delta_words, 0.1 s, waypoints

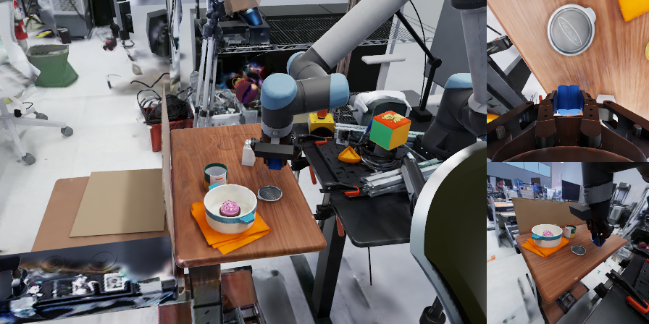R 97 613 909, 6 92 40, -99 0 14, 34. Camera 675, 1 56 83, 100 -2 0

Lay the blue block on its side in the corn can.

R left 45 up 20 away 5 tipnear 22 cw 8 tipleft 5 close 34
